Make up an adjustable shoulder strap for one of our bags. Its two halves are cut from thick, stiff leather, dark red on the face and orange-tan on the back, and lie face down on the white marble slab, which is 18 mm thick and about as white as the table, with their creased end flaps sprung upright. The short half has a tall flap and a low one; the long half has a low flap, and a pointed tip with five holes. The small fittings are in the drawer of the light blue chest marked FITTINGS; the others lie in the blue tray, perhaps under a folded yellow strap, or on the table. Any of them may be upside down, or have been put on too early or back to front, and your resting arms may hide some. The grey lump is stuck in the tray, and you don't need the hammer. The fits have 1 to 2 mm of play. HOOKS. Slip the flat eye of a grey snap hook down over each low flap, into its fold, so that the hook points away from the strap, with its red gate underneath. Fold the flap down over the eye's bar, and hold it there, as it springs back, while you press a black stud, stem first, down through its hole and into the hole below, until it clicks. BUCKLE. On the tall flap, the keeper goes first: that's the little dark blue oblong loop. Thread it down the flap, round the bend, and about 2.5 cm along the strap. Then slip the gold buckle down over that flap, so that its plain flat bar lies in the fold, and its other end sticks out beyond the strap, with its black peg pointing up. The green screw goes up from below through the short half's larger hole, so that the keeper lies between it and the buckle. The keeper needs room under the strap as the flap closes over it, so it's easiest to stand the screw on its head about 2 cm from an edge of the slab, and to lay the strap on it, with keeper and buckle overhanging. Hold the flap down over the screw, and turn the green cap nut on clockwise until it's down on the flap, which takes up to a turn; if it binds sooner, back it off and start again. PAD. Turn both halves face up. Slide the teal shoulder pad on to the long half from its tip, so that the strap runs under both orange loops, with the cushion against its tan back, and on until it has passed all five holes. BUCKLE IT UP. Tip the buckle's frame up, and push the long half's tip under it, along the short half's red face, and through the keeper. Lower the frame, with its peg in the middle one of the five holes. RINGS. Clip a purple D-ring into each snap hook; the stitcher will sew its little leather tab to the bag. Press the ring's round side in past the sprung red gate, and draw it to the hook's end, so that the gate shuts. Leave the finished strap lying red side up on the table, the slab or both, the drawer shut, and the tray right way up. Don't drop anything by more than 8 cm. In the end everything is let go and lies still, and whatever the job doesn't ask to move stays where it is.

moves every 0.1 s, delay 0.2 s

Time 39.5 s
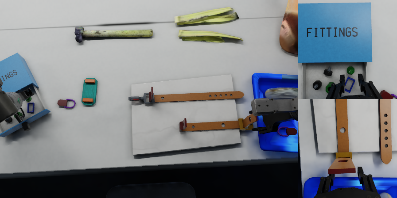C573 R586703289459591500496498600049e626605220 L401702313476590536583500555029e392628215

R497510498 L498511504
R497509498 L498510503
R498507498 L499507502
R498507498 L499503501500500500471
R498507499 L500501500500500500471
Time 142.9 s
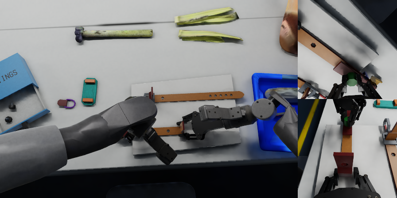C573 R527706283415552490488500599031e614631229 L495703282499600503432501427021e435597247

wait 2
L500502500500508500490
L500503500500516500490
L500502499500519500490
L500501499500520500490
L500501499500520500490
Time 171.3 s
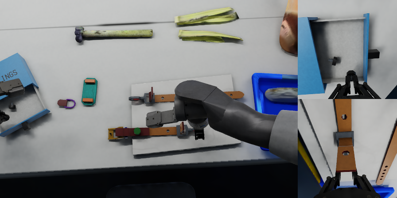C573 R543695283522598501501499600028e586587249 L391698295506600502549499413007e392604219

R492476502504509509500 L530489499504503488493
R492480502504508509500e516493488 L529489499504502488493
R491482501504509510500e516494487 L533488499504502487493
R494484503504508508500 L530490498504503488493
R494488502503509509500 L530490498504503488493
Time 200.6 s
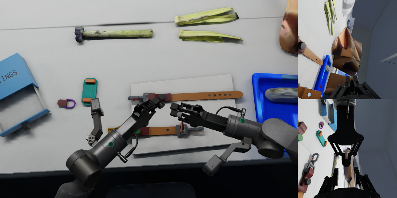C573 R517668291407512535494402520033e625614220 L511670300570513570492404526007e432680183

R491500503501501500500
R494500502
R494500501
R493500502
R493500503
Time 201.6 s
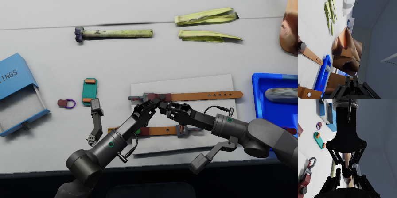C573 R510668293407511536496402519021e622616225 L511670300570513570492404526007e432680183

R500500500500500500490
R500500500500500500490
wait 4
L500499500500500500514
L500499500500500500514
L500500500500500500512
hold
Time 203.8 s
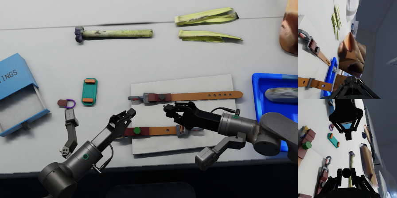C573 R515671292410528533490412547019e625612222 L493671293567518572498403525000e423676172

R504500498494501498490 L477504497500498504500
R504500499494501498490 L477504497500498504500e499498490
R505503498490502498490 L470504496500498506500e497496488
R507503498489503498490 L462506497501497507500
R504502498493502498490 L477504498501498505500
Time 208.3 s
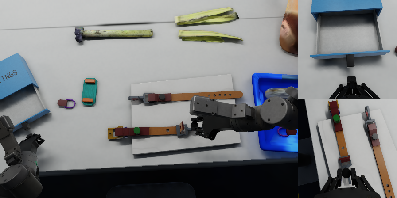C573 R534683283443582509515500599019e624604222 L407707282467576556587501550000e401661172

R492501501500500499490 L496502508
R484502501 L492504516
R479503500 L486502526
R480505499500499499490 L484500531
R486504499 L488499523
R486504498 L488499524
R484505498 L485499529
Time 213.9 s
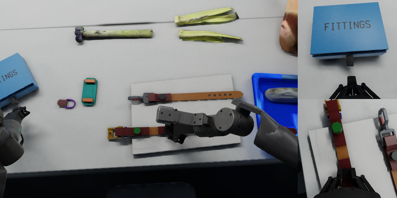C573 R517704283445583509514499599019e614615235 L395703303467576556587501550000e402662189

hold
hold
hold
hold
hold
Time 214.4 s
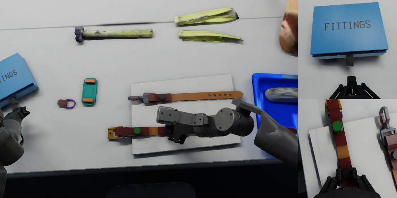C573 R517705283445583508514500599023e614615235 L395703303467576556587501550000e402662189

R500496501
R500493501
R499494501
R499497500
hold
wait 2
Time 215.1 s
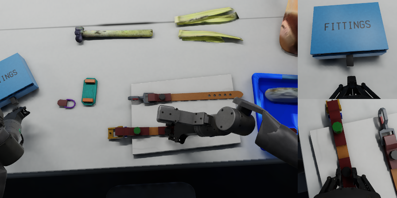C573 R517703283445583508514500599023e613614235 L395703303467576556587501550000e402662189

hold
R499501500500494497516
R499503500500488494516
R499505502500488494511
R499506502500490495500
R500507502500495497500
R500507502
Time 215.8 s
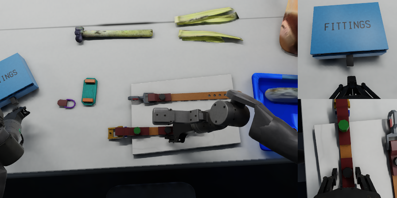C573 R517705283450587500500500600039e610613239 L395703303467576556587501550000e402662189

R501508500
R500506499500499499474
R500503499500499500474
R499501500500500500483
R500501500500500500489
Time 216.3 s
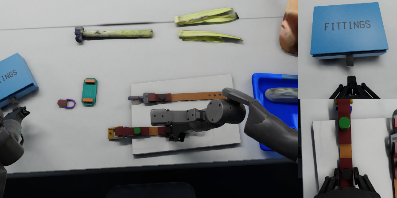C573 R517707283452588499497500600028e607613241 L395703303467576556587501550000e402662189

R500501500500500500489
R500501500500500500489
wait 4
R500488500 L514493498502505495540
R500476500 L528487497504510491540
R499475501 L522487497504509494534
R498473502501502505490 L522488496504509493514
R499471501500505510490 L528486495505511491500
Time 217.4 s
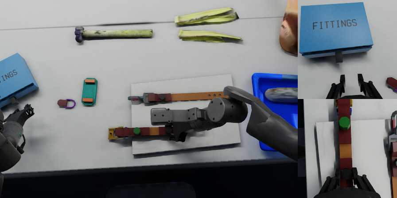C573 R517703283452588498497500600026e609611240 L402700303478576561590492542033e401661186

R500475502500505509490 L521488496504509494500
R500482502499505510490 L522488496504509493500
R498483500498506513490 L528485496505511491500
R500488501499505510490 L521488496504508494500
R500488500498505511490 L522489496504508493500
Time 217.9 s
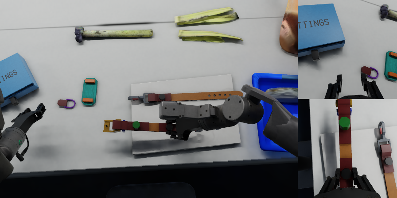C573 R517692283439580501505502600026e615610234 L416694302501571570594475524041e398659180

R498484500498506514490 L529486496505511491500
R501488501498505510490 L521488496504509493500
R500488500498505510490 L521488496504509493500
R499484500497505514490e509511485 L527486496506510492500e501501494
R501488500498504511490e508510487 L522489497505508494500e502502495
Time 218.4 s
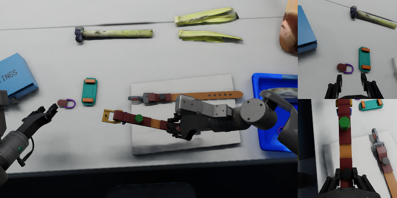C573 R517687283426567504513508599026e620613228 L429687300523564574592461505041e396657176

R501488501497505511490 L524489496504508493500
R499484501497505514490 L529485496506511491500
R501488501498504511490 L522488497505509493500
R501489500497504511490 L521490497504508493500
R500484501496504514490 L527487497505510491500
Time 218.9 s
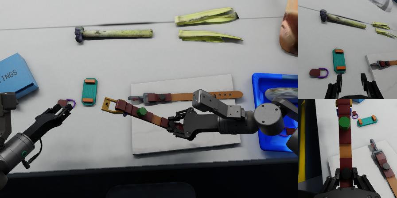C573 R517680283414550508519517597026e624617223 L443680299544551574585449484041e397657174

R501488501497503510490 L522489498505508493500
R502489501497503510490 L522489498505507493500
R500484501497503514490 L528486497506510491500
R501488501497503511490 L523488498505508492500
R501488501497503511490 L522488499505508492500e507507507
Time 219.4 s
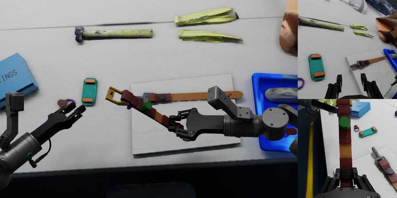C573 R517674283405529510519529594026e625619220 L458672297564534568571440463041e397658175

R501484501496503514490 L528485497507510491500
R502488501497502511490 L523488498505507493500
R501489500497502511490 L523489498505508492500
R500484501496502514490 L528485498507510490500
R500488500497501511490 L522489499505507493500
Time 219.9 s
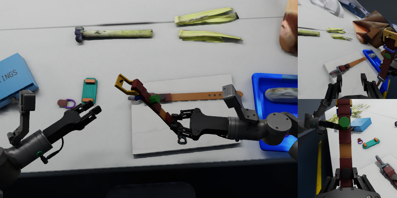C573 R517668284402511513517539590026e625623219 L470666295578518560555436447041e400661179

R500488501497501511490 L523488499505508493500
R500484501496501515490 L529484498507510490500
R500488501497501512490e497513498 L523487499506507492500
R500489500497500511490e497514498 L524488498505507492500
R501484500496500514490 L528485497507509490500
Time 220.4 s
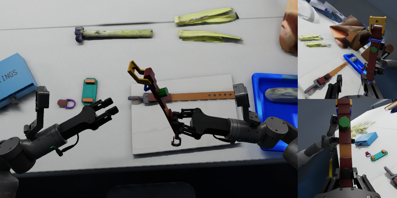C573 R518662284401492515510548587026e624626219 L482660294587501549538436434041e404664185

R501488501497500511490 L524488498506508492500
R500494501499500505490 L522489499505507493500
R500496501 L524487499506508492500
R500496501 L524488499505508492500
R500496501 L513493501503504496500
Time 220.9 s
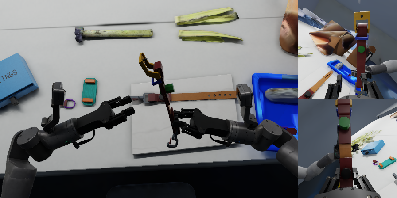C573 R518659284404479516502554584026e622631219 L496652292592481533516440421041e411668193

R500496501 L510494500503503497500
R500497500 L511494499503503496500
R500498500 L512494500502503496500e513505508
L509495500502503497500
L507495501502502497500
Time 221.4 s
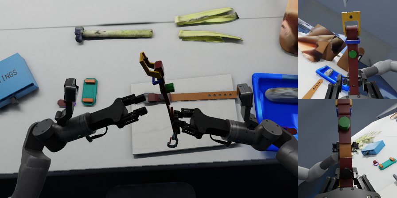C573 R518658284404478516502554584026e622631219 L502649292593473526507444418041e415669199

L506496501502502497500
L507497500502502498500
L507497501502502498500
L506497500501502498500
L503498501
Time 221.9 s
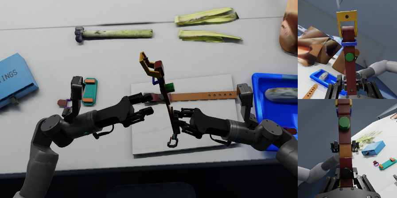C573 R518658284404478516502554584026e622631219 L506647291592468521500446416041e419671202

hold
hold
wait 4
L507498502500499499500
L513497503
L515496503500499499500
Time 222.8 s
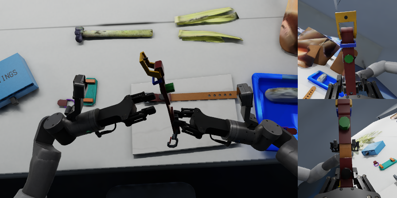C573 R518658284404478516502553584026e622631219 L508646292592466520499447415041e421671203

L511496503
L507498501500499499500
L506498501
L507498501
L507497501
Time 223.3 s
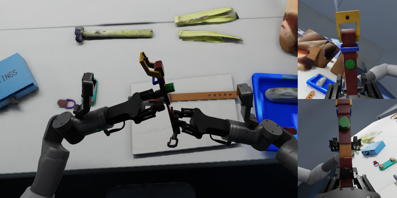C573 R518658284404478516502553584026e622631219 L513645293591465521499447415041e424672205

L507497501
L507497501
L505498501500500500473
L502499500500500500473
L500500500500500500481
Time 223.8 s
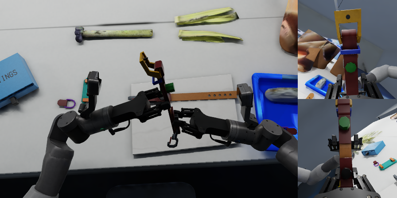C573 R518658284404478516502553584026e622631219 L516644294591464521499446416037e426672205

L500500500500500500489
L500500500500500500489
L500500500500500500489
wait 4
R500500500500500500514
R500500500500500500514
R500500500500500500511
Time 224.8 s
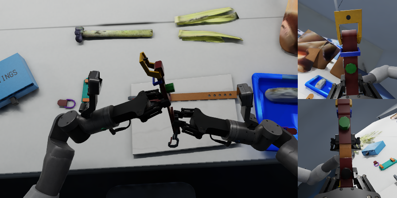C573 R518658284404478516502553585026e622631219 L516644294591464521499446416026e426672206

hold
hold
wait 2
R514504497
R528507494
R537511494 L491509499502499508490
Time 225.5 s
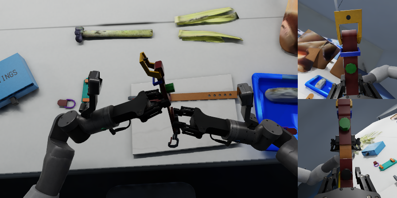C573 R519657284404478515501553585038e623631218 L516644294591465521499446416026e425672206

R537511494 L482519497504499516490
R522508497 L476522497504499519490
R507504500 L476520497504499519490
L476519497505499519490
L476519497505500518490
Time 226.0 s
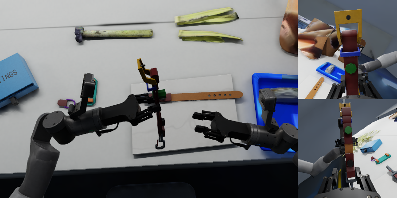C573 R532661282404478516502553585038e626629214 L510652292596484521511450414026e417668204

L476520497504501518490
Re500504496 L476521497504501519490
Re500504496 L477520497505502519490
L477519496505502518490
L476517496504502518490
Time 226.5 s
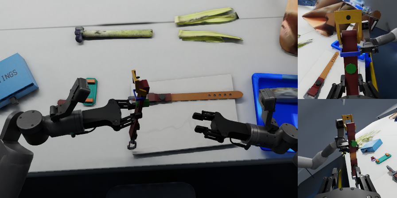C573 R532661282404478516502553585038e626630213 L497664290596519520526463411026e404658203

L476516496504503519490
L477511497504504519490
L477507497504504518490
L476504497504504518490
L476503497503505518490
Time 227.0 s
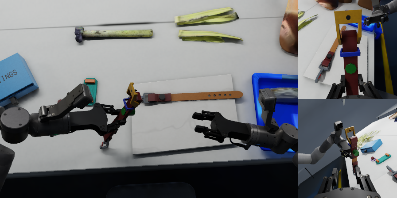C573 R532661282404478516502553585038e626630213 L486672288587546517531477408026e397649204

L476501497503505518490
L476500498503505518490
L476500498503506518490
L476501498503506518490
L476506498502506518490
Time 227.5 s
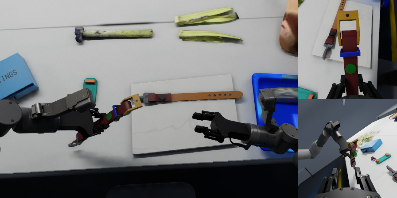C573 R532661282404478516502553585038e626630213 L474675286569571512528490404026e392639208

L476510497501506518490e495472509
L478519497501506516490e496475507
L478527500502505515490
L484526499500504511490
L487527498499504509490
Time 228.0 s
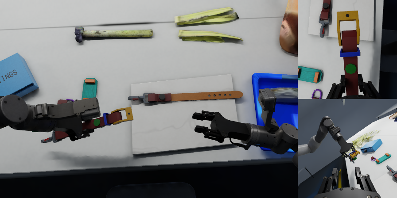C573 R532661282404478516502553585038e626630213 L462682284545589507519499402026e390628213

L487530499500504509490e501492506
L488531498500503509490e501491506
Re500504496 L490521500500502507490
Re500504496 L493517500500501505490
L494516501500501504490
